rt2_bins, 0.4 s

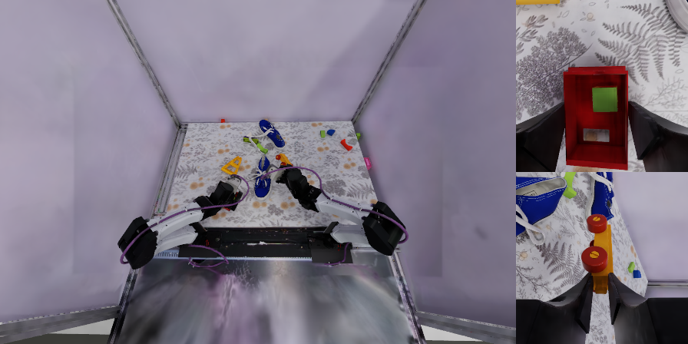R 311 -108 169, 89 33 -31, 43 -42 80, 18. L 203 177 41, 65 -22 -73, -46 -88 -14, 67. Camera -174 6 953, 50 3 -87, 1 -100 -2

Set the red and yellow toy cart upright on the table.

0 184 72 114 84 116 119 255 128 128 119 129 129 128 83
